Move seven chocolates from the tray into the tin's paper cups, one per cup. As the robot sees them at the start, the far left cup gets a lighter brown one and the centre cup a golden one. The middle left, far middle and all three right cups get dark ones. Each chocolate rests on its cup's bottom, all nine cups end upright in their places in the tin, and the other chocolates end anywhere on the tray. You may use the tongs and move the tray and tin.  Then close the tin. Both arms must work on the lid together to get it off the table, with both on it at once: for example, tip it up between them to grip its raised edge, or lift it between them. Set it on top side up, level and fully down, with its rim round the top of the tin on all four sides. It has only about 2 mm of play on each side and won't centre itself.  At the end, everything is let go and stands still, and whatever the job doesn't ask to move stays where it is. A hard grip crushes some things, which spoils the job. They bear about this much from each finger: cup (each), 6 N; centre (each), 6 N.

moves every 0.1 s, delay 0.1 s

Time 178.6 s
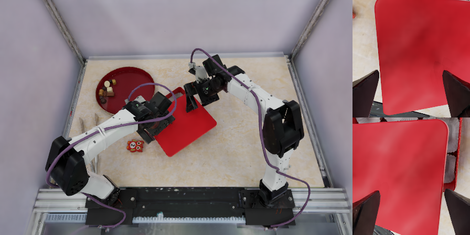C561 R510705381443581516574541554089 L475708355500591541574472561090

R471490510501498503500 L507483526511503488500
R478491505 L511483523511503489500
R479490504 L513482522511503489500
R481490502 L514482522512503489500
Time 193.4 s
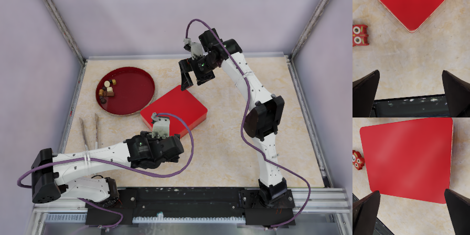C561 R506690397441579519572540556089 L478705332507576564599500489089

L499502499
L499502499
L499502499
L499502499
hold
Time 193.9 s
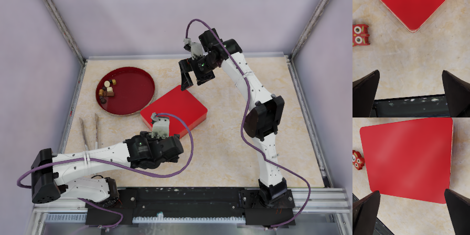C561 R506690397441579519572540556089 L478705332507576564599500489089

hold
hold
hold
hold
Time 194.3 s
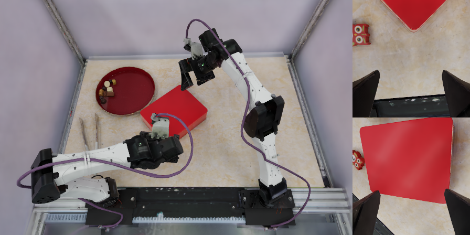C561 R506690397441579519572540556089 L477706332507577564599501489089

hold
hold
hold
hold
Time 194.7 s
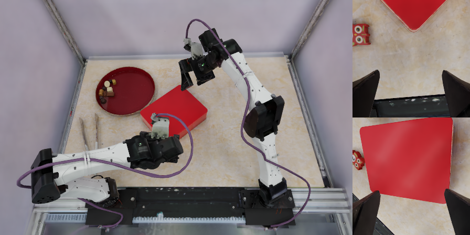C561 R506690397441579519572540556089 L477706332507577564599501489089

hold
hold
hold
hold
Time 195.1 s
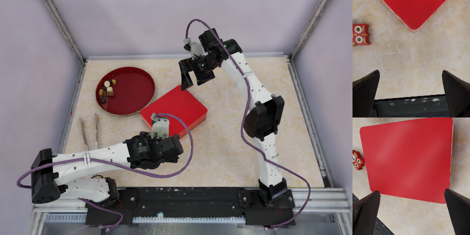C561 R506690397441579519572540556089 L477706332507577564599501489089

done
